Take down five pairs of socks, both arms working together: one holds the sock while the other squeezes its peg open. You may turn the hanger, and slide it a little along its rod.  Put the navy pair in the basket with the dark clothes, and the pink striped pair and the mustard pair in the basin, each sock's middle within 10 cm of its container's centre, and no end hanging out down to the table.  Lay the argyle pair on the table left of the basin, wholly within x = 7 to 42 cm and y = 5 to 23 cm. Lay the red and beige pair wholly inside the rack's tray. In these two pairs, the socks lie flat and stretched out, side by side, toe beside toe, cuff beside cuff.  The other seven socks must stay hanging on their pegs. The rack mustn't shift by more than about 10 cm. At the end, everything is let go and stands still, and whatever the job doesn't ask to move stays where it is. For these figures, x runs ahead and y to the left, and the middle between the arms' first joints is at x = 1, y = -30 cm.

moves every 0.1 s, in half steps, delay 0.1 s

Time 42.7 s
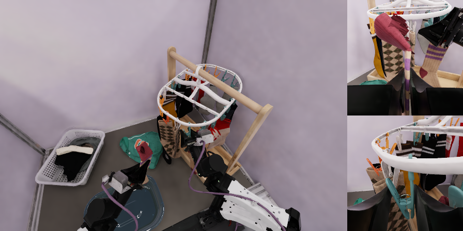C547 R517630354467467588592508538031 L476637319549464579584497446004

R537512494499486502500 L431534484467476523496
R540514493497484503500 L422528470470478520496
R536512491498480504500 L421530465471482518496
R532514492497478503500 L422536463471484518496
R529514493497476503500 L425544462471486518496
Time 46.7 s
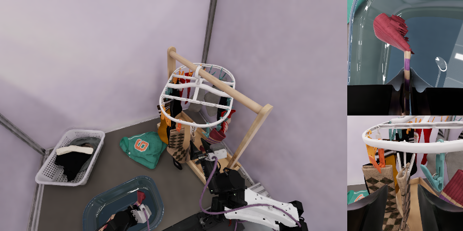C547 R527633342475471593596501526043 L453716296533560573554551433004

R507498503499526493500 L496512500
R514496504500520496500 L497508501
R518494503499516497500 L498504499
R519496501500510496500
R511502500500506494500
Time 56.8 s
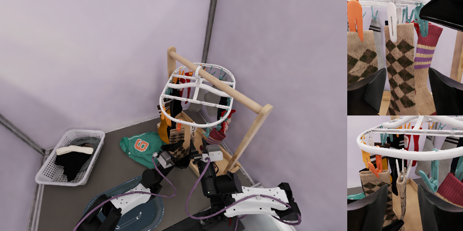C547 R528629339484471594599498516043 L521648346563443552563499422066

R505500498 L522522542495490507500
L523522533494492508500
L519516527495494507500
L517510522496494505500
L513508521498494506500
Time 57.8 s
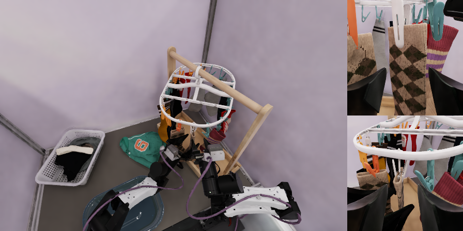C547 R529628339486472595599499515043 L527650353563445555565499424066

R496502500 L500506506498496504460
R496502500 L500506504498496504460
L500504504498496504460
L500504504499496502472
L499500502499498502477
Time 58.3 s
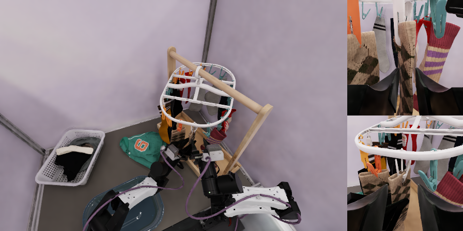C547 R529629339485472595599497515043 L527652354563446556566499425009

L500498500500500500492
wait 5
L497500501
L497502503
L497504503
L497502503
L497502503
L497502503
L497502503
L497502503
L497502503
L497502503
hold
hold
R497500527
R497500549
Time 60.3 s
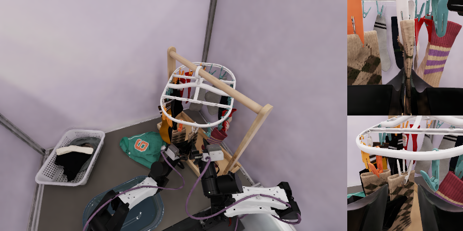C547 R528629339485472595599499516043 L527652354563447557567499425004

R498500551
R483504545497490501500
R472510536496486500500
R481504535497488503500
R490498528498494504500
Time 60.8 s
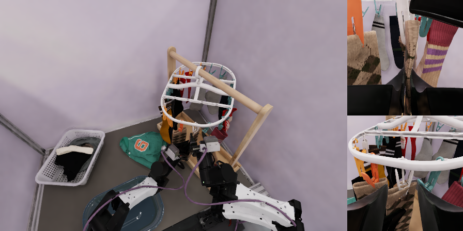C547 R527629349484472595599495515043 L527652353564447556566499424004

R497494523500496506500 L497500503
R501490518500498506500 L497500501
R503488519501500507500
R505486519501502507500
R504484521501504507500
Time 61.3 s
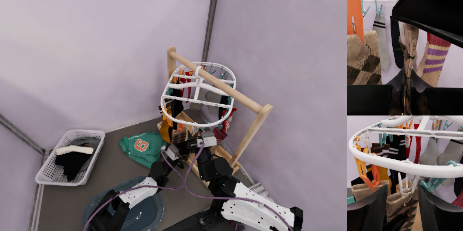C547 R525631353481473594598494518043 L527652354563447557566499425004

R506482522501504509500 L502498496
R510480517502506510500 L503496493
R515480511502506510500 L503494493
R516478504504506510500 L503494493
R516478502505506509500 L500494494
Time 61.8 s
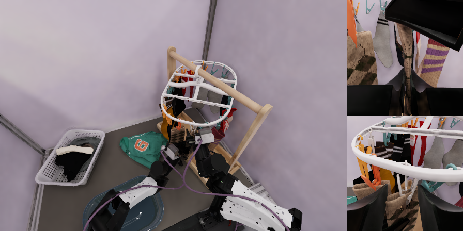C547 R524631355480474595598494519043 L526653355562447558567498426004

R516478502505508509500 L500494496
R518478503505508509500 L500494496
R516480502505506509500 L500494496
R516480502503506508500 L500494496
R515482500503506508500 L498494499
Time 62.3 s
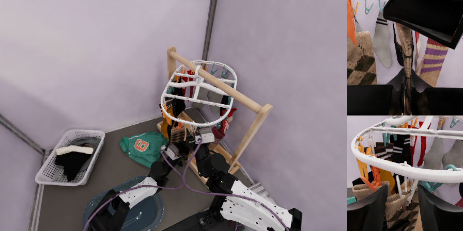C547 R524631356480474595598495519043 L527653354563447557566499425004

R513482499503506508500 L496494498
R513484499504506506500 L496496500
R512486498504504506500 L497496501
R510490498502504505500
R510490498502504505500
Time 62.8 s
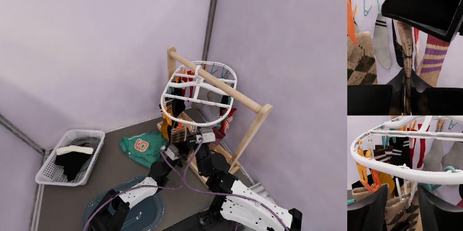C547 R525630356481473594598496518043 L527652354563446556566499425004

R510492498
R509492499
R507492499
R505494498
R503494497
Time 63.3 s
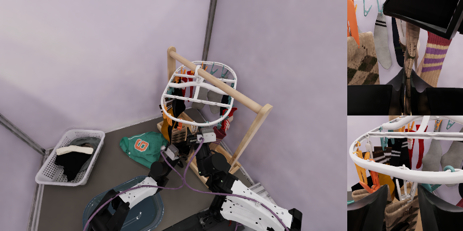C547 R525629356483473595598497517043 L527652354563446556566499425004

R503494499
R503496499
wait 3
R502500505
R504500510
R508500512
R506500511
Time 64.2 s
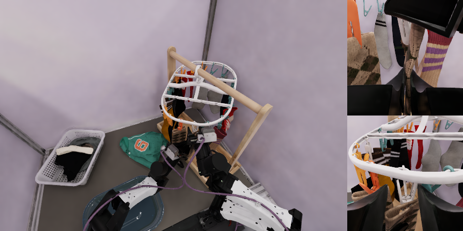C547 R526629357484472595599499516043 L527652354563446556566499425004

R501500507
R496508505498496495469
R493510501498496495469 L500504500
R491512501498496495477 L500504500
R482518501495492491494 L503506499
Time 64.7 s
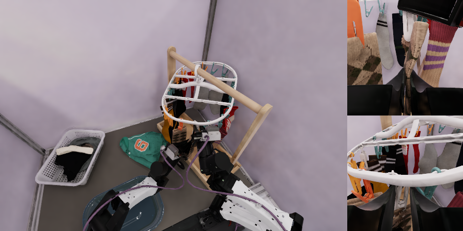C547 R530626357488469594599502513019 L526652354562446557567499425004

R479526504494492489494 L503506499
R479528504494492489494 L503504499
R479526504494492489504 L503504499
R481526505494492489500 L503504499
R481526503494492489500 L503504499
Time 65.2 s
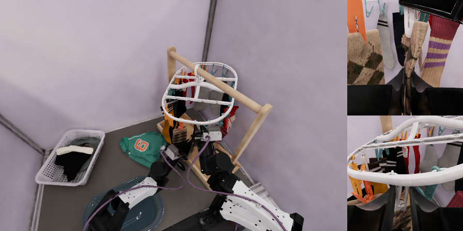C547 R530625357488469594599502513018 L526652354562446557567499425004

R485524505493494491500
R488520504494496493500
R490518502495498496500
R493512501
R496510500
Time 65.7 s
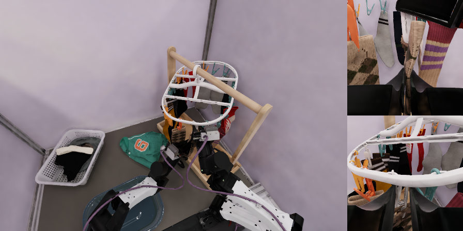C547 R528627357485471594599500515018 L526652354562446557567499425004

R497510501
R497508501
R499508502
R499508502
R500508500
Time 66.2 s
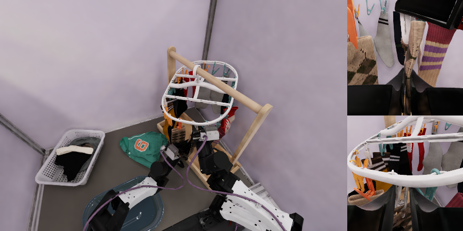C547 R528627357485471595599499515018 L526652354562446557567499425004

R500506500
R500506500
R500506500
R500506500
R500506500
R500504500
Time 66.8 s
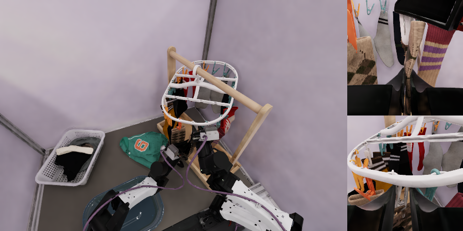C547 R528628358485471595599499516018 L526652354563446557566499425004

R500504500
R500504500
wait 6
R501498498 L498508499
R500492494 L496512498
R499486491 L497518497
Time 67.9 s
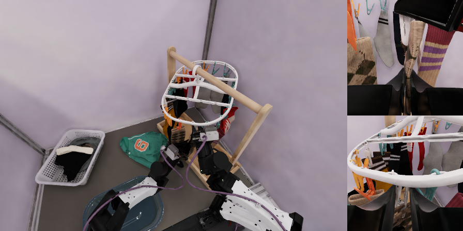C547 R528628357485471595599499515018 L526652354563447557566499425004

R500480489 L497522497
R501478492 L475514477
R505478493 L455508457
R506480496 L436496441
R506480496 L440450447509498493496
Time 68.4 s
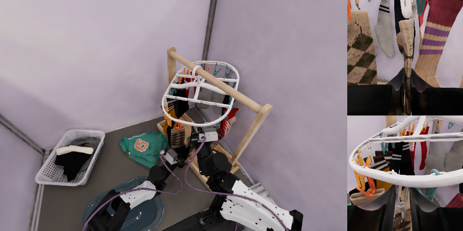C547 R527628356485472595599498515018 L523665350566455560566498425005

R506480496 L428412449516496487496
R506480496 L419404451516494487496
R506480496 L407424448510492491496
R506480496 L425434462509492493496
R499478497502502501500 L425432471509488493496
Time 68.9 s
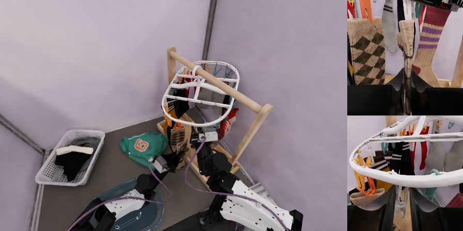C547 R527628356485472595599498515018 L510657341564453561568498427004

R493478497502504501500 L422436479506484496496
R486478496501508503500 L407444479500480500496
R487480499504506502500 L421448487501482498496
R489478500504506502500 L417448491500480500496
R489478500504506502500 L418462494495478502496
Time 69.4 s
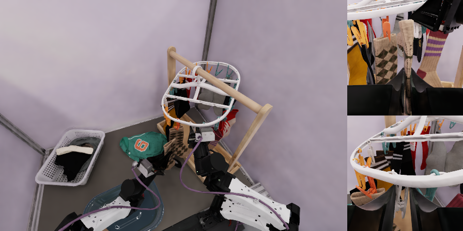C547 R525628356488473596599498512018 L498647336559450563572499431004

R485478500504508502500 L406474496489474506496
R486478498504506502500 L421472497491476505496
R492476499504504502525 L421468497493476506496
R499476497504500502525 L418478499491476507496
R503476499503500503519 L408484498487474510496
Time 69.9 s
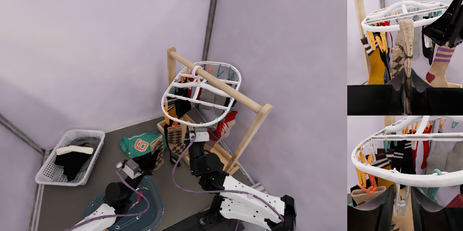C547 R521630356489475596599492509041 L484641333554454571579499439004

R514462497507502514500 L420484499491478507496
R514454497509502519500 L420482495491476507496
R510454496509502521500 L421490493488476508496
R508454497509502521500 L408496492484474508496
R508456497509502521500 L422494494487478505496
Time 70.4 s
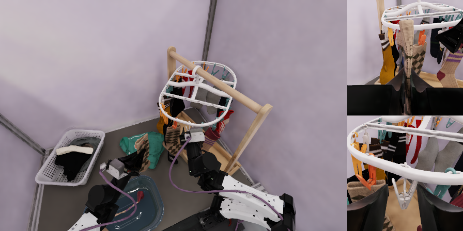C547 R520631356488476596599490509042 L469635331546459579586499449004

R511458479509502519500 L422498489487476505496
R514460460509502519500 L421510487485474505496
R519462445509502519500 L407516485482470506496
R522474457506504518500 L421510487488474504496
R528486468504506517500 L420508484488474504496
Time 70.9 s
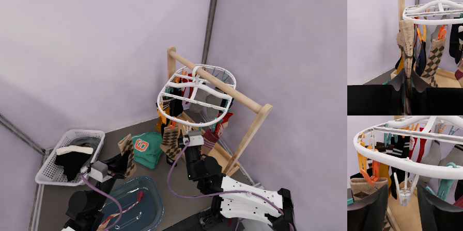C547 R517628350485474595599491513042 L454632327535463586592498462004

R528492475503504514500 L420516484485474505496
R520500472503498514500 L406522481482470506496
R517498479502498512500 L421516482486474503496
R512502492503492514500 L422516479486476503496
R507502503503486514500 L422522480484476502496
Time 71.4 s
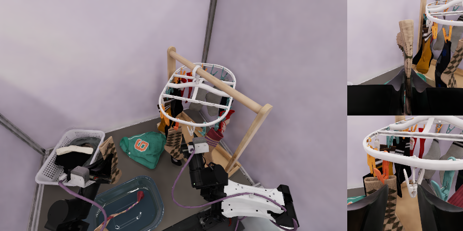C547 R520627345485471595599495515042 L441631322524467591597497474004

R495510507505478513500 L407524479481472503496
R487510505504478510500 L428520481486476503496
R475514509504472510500 L429516479486478503496
R468516510504466510500 L427516478485478500496
R470516516506462511500 L409514473485474500496
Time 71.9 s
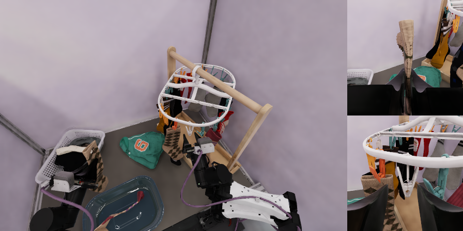C547 R520629347477469592597498523042 L425634318509475596599498490004

R473512508505466513500 L432504476489480500496
R465512505505460513500 L437496474491484501496
R462512504505458513500 L437492474492484499496
R466512508506458516500 L419486466492480499496
R471504503505464515500 L441476471496484498496
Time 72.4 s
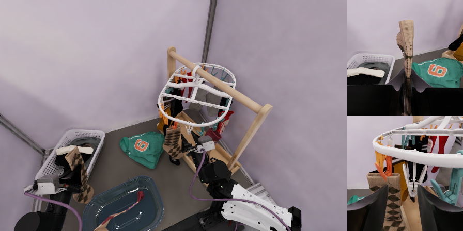C547 R518633351464466587593499538042 L408637313492483598600499508004

R473498493503470514500 L447478467494488498496
R481488488503478514500 L447488465491490496496
R491488490504486512500 L429496457488486497496
R498488495502492512500 L447492465493490497496
R503488497502496510500 L461498464489498495496
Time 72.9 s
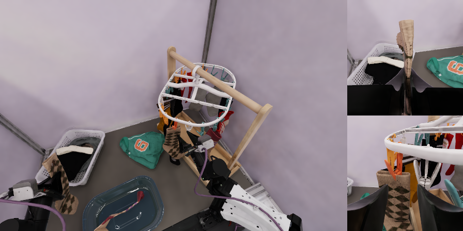C547 R514634351455465582587501549042 L393638306478490597597499522004

R505486498502498510500 L464504461487502495496
R505488498503500508500 L449510451483498493496
R505490498502500505500 L466506462487500495496
R504492500 L475510466485504494496
R504494500 L471514466483506493496
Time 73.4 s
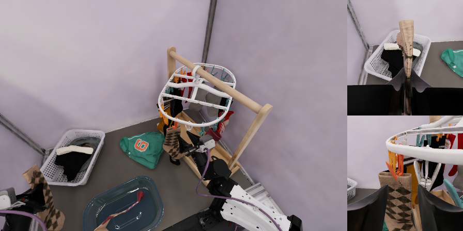C547 R514634350455463581586504550042 L383642298472500596596497528004

R502496501 L452518454481500494496
L461514464484502496496
L468520467483506495496
L467518465482506497496
L452520454479502498496
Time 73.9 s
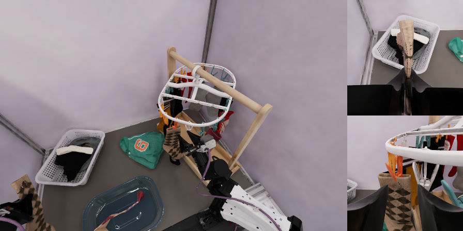C547 R514633350455462581587504550042 L373647290468512594594494533004

L463512463483502499496
L466516466481504499496
L463520463481504499496
L448524453479500498496
L460520462484500498496
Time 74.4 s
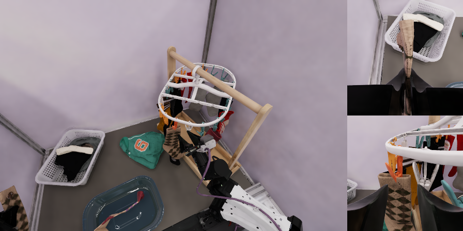C547 R514633350455462581587504550042 L361653280464526590592495539004

L465530470480502496496
L465538475476504496496
L461538475474502496496
L462558482468500493496
L470572490464498492496
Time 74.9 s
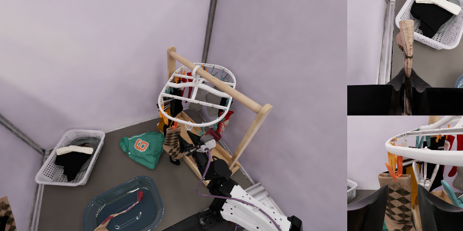C547 R514633350455462581587504550042 L352661275466540585592495539004

L476570496466498492496
L478576506464500492496
L476580510463500491496
L478586512463500491496
L478590512463498491496
